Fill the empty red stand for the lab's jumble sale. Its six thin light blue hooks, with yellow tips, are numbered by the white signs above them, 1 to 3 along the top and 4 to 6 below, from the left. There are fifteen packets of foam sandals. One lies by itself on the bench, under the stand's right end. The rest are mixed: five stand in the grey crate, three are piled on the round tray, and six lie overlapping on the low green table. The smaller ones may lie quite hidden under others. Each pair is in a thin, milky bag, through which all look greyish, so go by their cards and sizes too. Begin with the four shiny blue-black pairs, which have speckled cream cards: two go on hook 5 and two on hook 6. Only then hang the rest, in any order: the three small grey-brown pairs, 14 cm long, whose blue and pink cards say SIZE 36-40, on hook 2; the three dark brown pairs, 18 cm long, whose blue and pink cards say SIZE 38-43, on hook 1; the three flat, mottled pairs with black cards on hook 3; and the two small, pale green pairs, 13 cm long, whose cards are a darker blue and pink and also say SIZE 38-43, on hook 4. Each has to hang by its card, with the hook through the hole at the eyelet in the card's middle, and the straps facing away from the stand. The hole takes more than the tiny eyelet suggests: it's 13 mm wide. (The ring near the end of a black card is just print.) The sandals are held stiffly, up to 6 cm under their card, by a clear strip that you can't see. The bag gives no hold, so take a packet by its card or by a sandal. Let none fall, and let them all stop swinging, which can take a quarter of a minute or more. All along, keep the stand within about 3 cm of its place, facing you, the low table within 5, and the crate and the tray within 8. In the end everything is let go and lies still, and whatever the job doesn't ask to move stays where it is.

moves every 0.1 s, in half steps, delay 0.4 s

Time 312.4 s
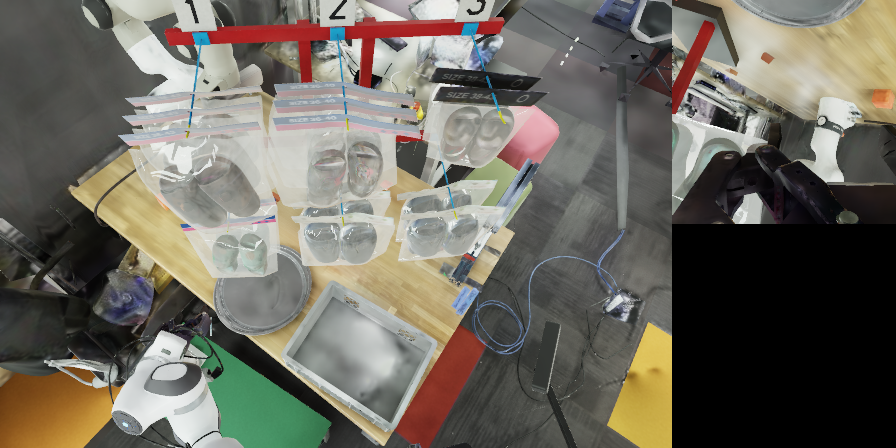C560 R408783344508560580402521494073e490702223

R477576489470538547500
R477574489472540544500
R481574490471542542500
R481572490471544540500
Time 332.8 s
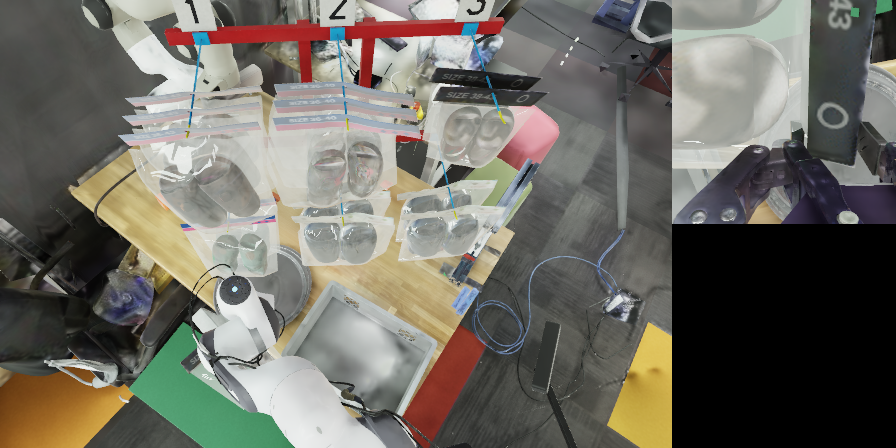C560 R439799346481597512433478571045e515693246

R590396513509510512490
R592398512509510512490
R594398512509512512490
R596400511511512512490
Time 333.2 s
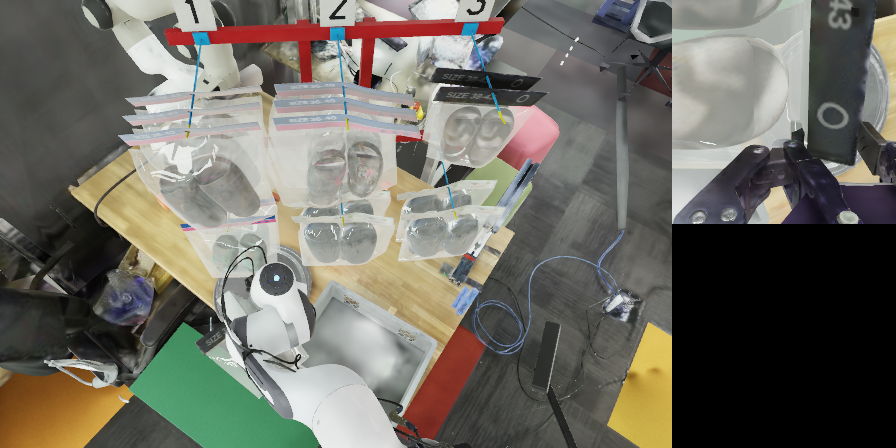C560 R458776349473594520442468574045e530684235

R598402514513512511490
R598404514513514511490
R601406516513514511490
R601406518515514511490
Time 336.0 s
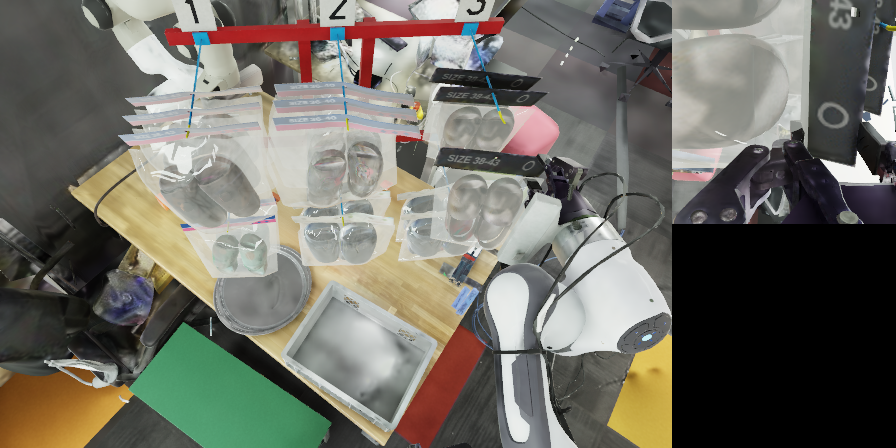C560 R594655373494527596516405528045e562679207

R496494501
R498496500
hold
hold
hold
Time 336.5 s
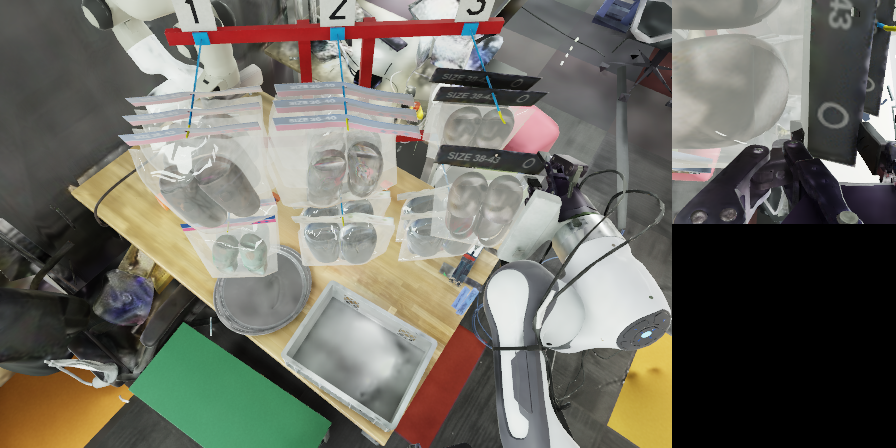C560 R594654373494527596516405528045e562679208

R509484510515500500490
R516470521532500502490
R521464536544500503490
R518466537542498502490
R513476528527498501490
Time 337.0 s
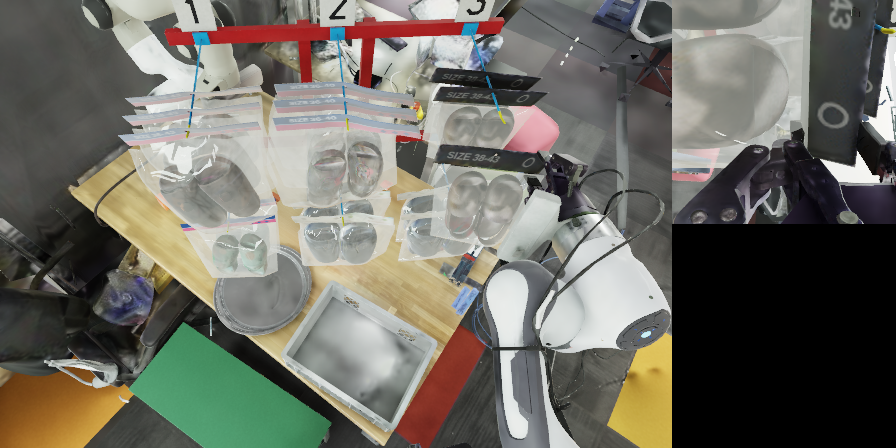C560 R594653373494524597516404525045e564680209

R506488523511498501490
R502496526504500501490
R495496522
R500498510
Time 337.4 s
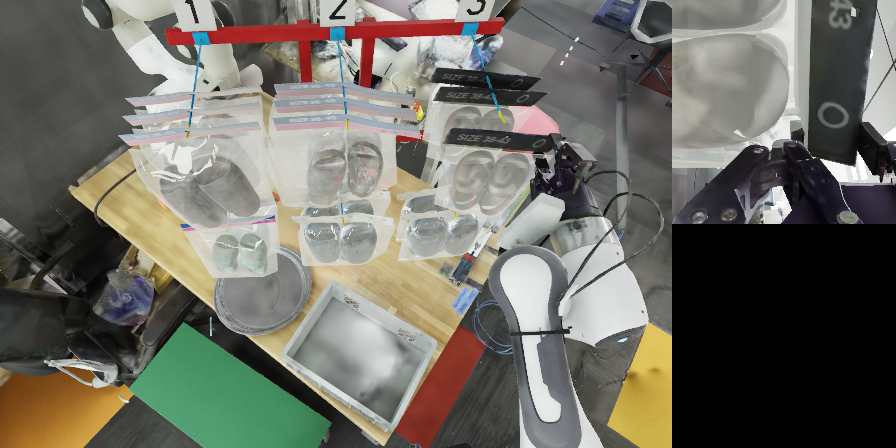C560 R598646380494498600517402499045e571681214

R505498497
hold
hold
hold
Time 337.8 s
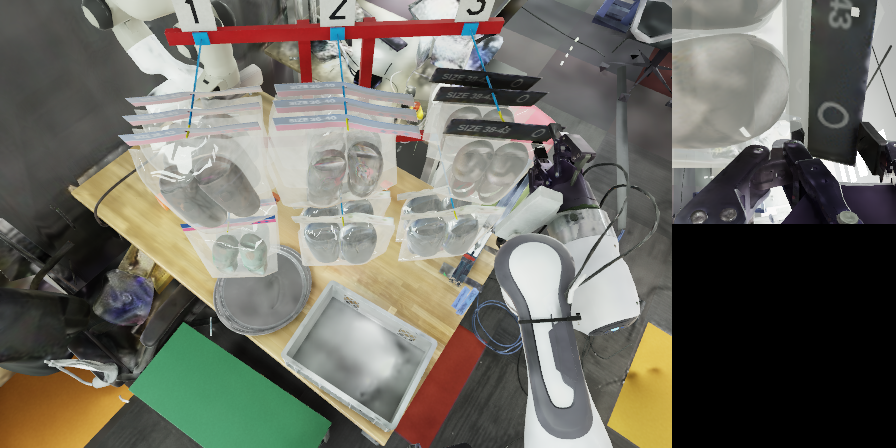C560 R598646383494496600518402497045e574683218

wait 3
R499502504
R498502509
R499502519
R500498525
R499500529
R499500529
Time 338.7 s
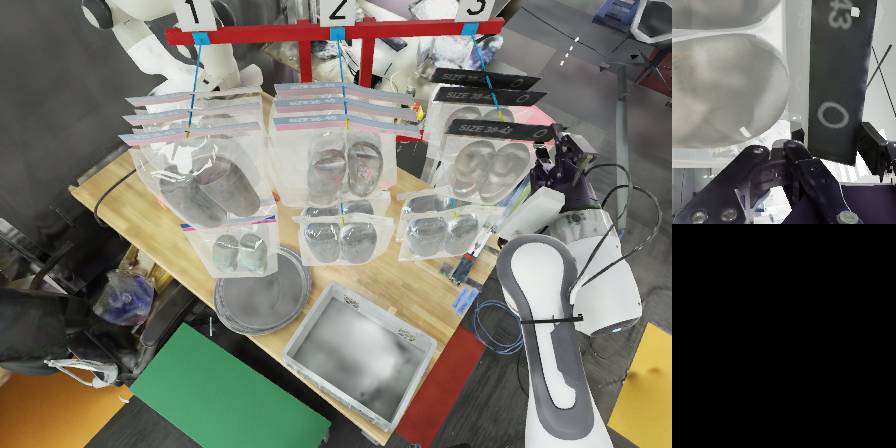C560 R598646384493496600518402497045e574683218

R501504527
R501504527
R498502525
R498498525
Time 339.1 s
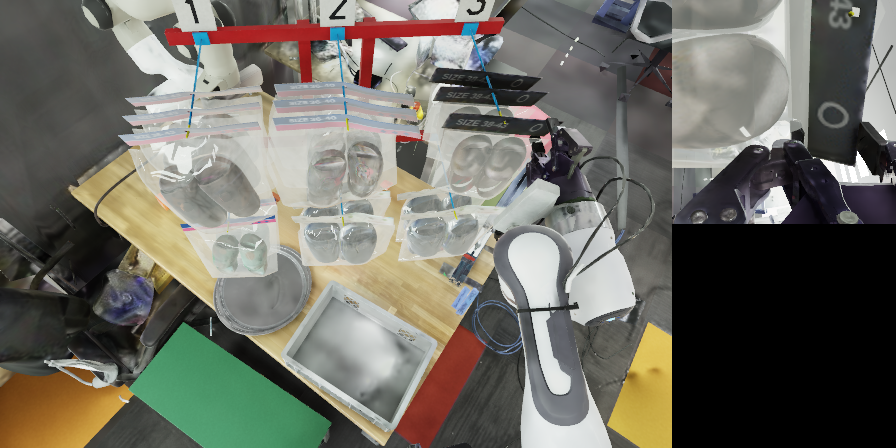C560 R597647389493496600518402497045e573683223

R500496515
R501498506
R504498501
hold
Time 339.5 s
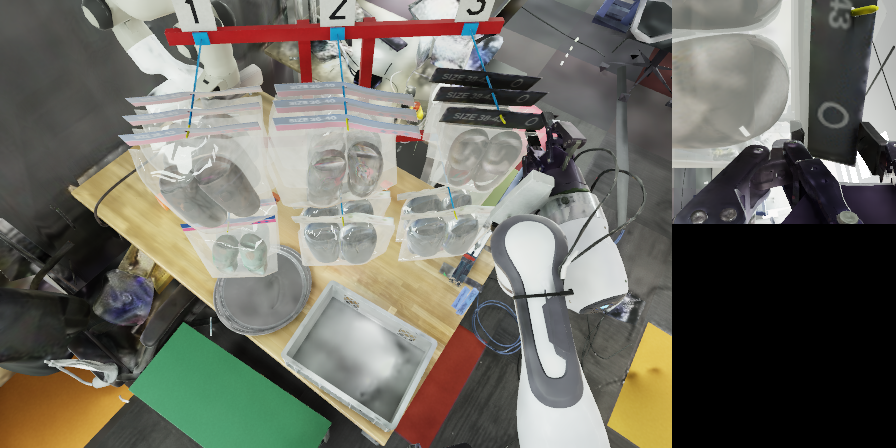C560 R597648393493496600518402497045e573684227

hold
hold
hold
hold
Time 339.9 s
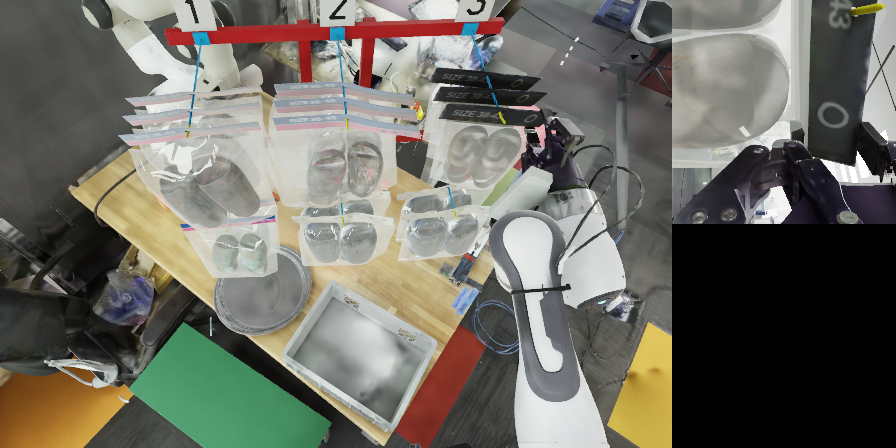C560 R597648394494496600518402497045e573684228

hold
hold
hold
hold
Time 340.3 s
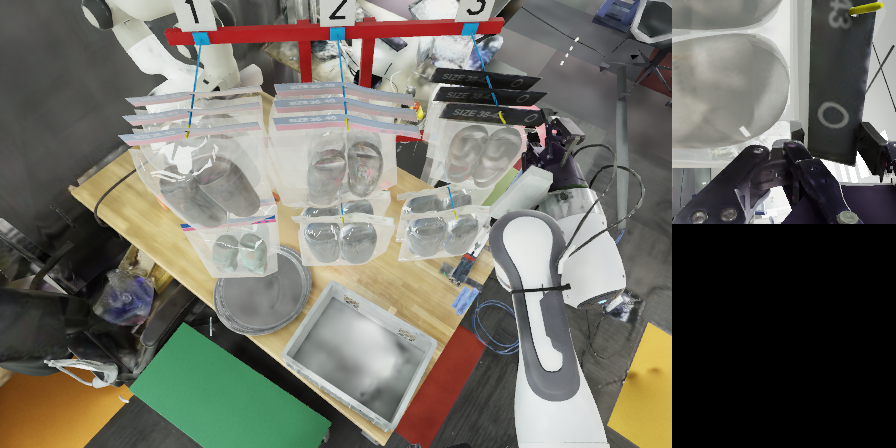C560 R597647394494496600518402497045e573684229

R500500500500500500517
R500500500500500500517
R500500500500500500517
R500500500498500500510
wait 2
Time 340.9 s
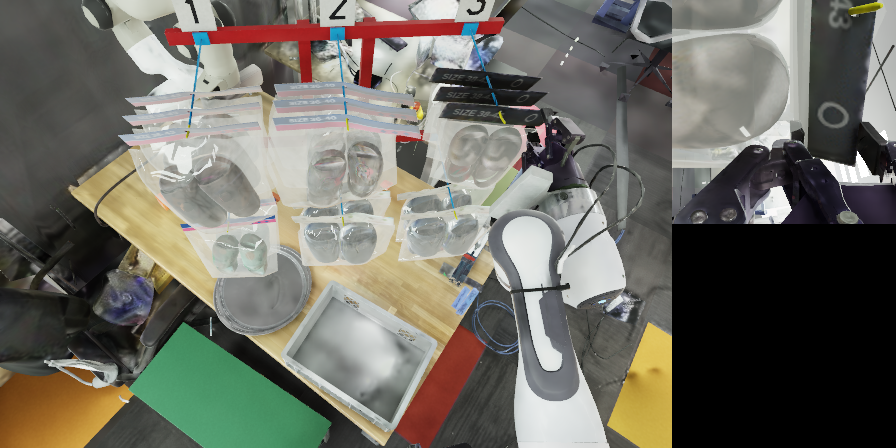C560 R597647394494496600518402497052e573684229

hold
hold
hold
hold
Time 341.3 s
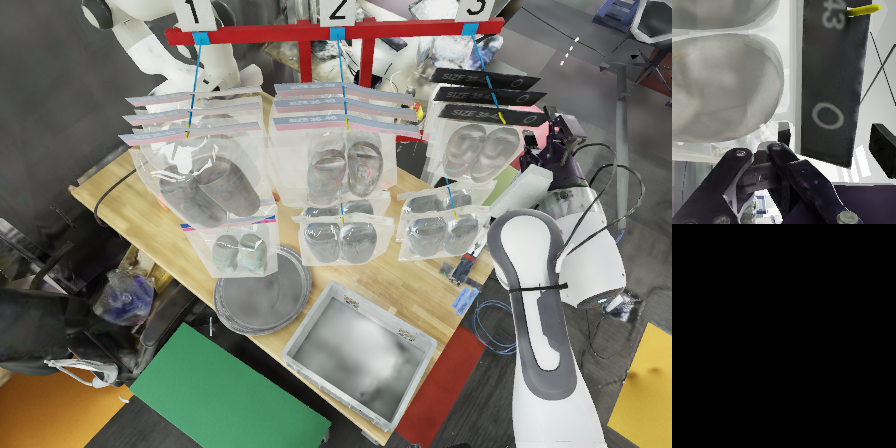C560 R597647394494496600518402497062e572684229

hold
hold
R499500488
R500502475
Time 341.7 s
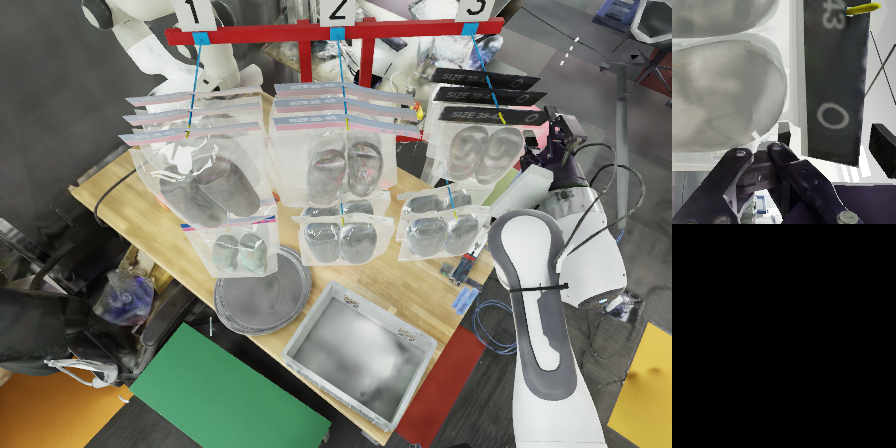C560 R597647394494496600518402497062e572684229

R503502462
R504502458
R505500431
R508500407502500500500
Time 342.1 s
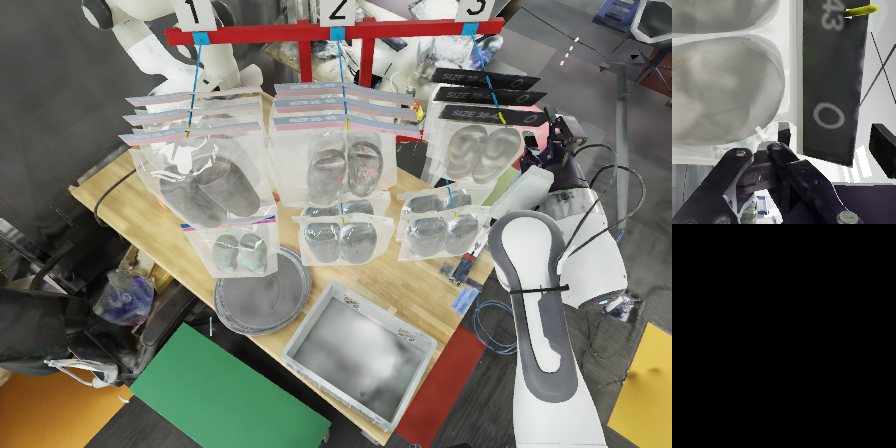C560 R597647392494496600518402498062e572683226

R508498383501500498500
R508500374500502494500
R507488370
R503474373498500500500
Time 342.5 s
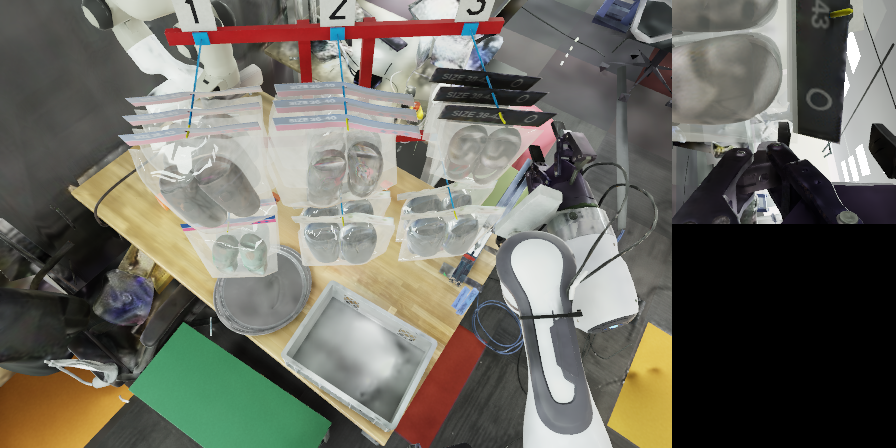C560 R599646379494496600518402497062e574683213

R507472403
R506480433497498503500
R502496477
hold
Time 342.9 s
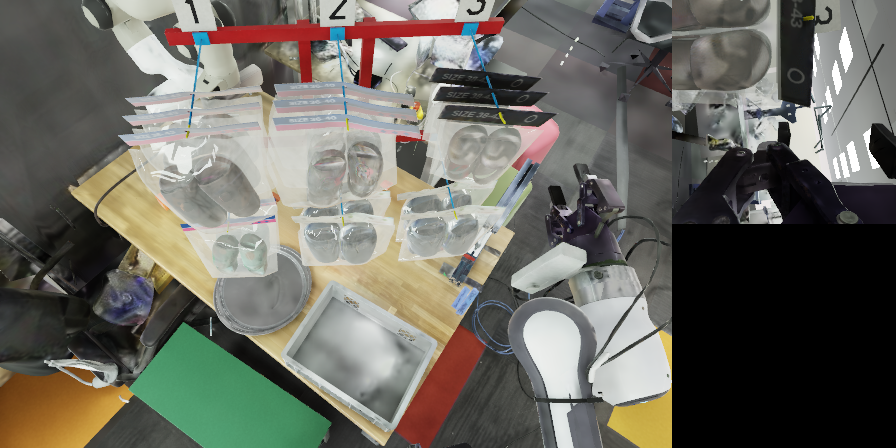C560 R600642353495495600516401496062e573685191

R501506504
R503504503
R503502503
R503500503
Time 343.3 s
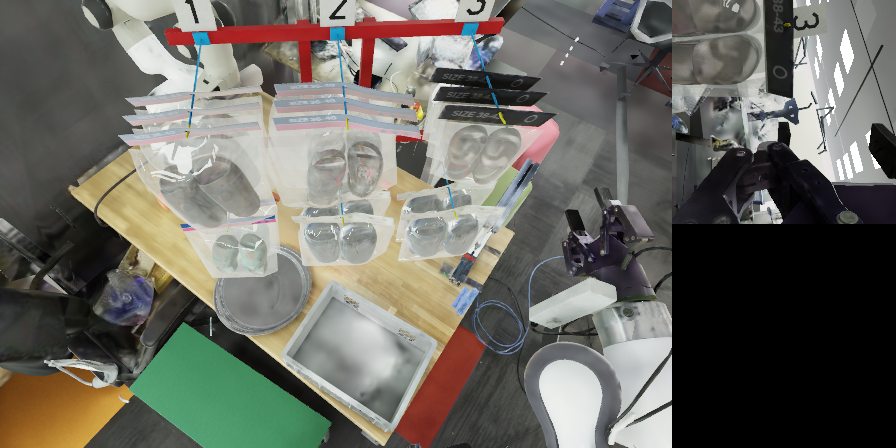C560 R600639344493496600517402497062e569687182

hold
hold
hold
hold
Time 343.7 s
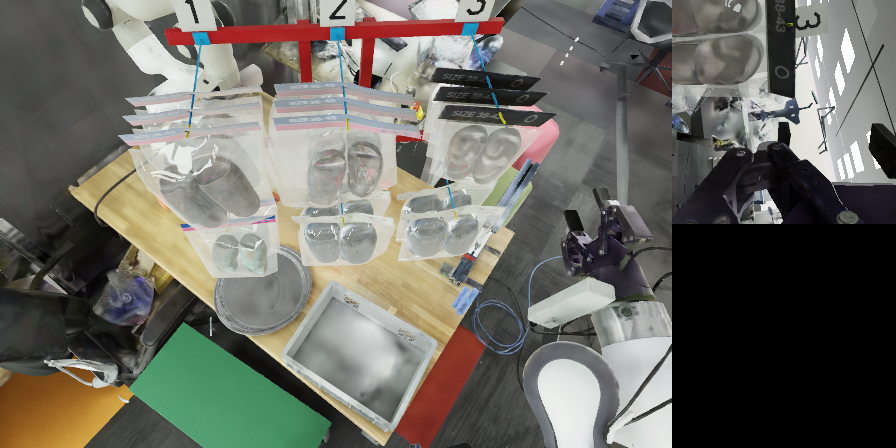C560 R601640344494496600517402497062e569687182

hold
hold
hold
hold
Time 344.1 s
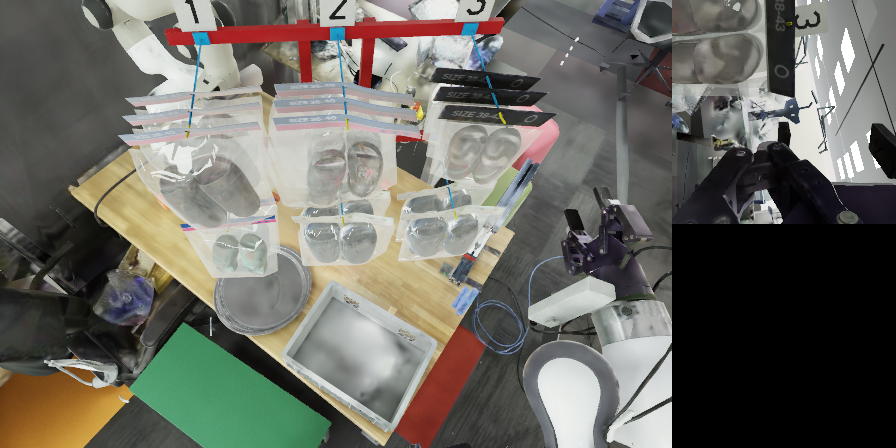C560 R601640344494496600517402497062e570686182

hold
hold
hold
hold
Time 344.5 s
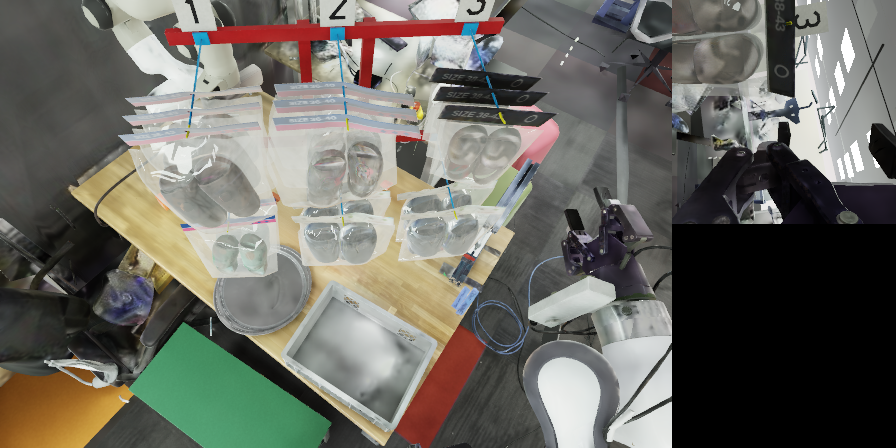C560 R601640344494496600517402497062e570686182

hold
hold
hold
hold
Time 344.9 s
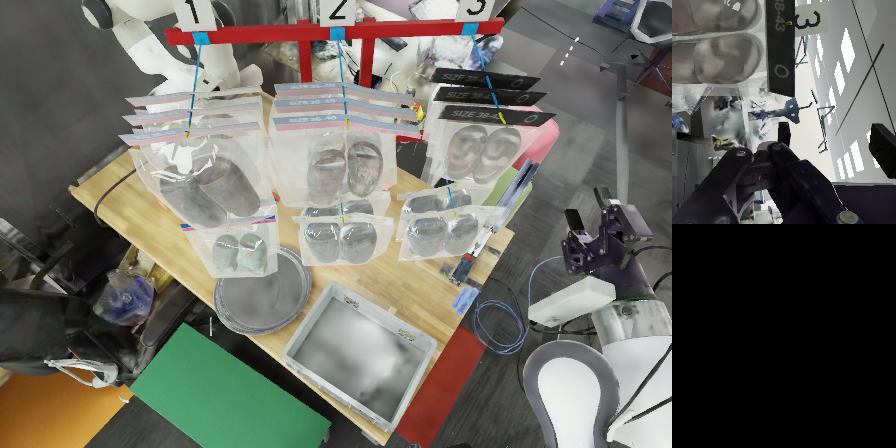C560 R601640344494496600517402497062e570686182

hold
hold
hold
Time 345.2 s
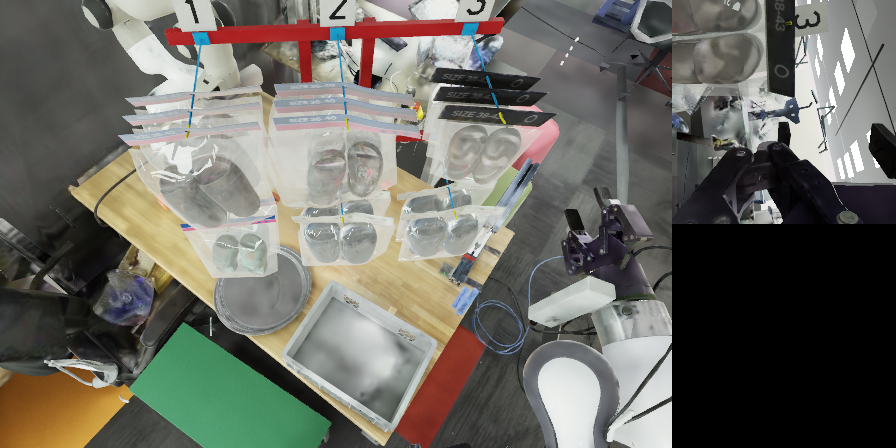C560 R601640344494496600517402497062e570686182

hold
hold
hold
hold
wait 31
done
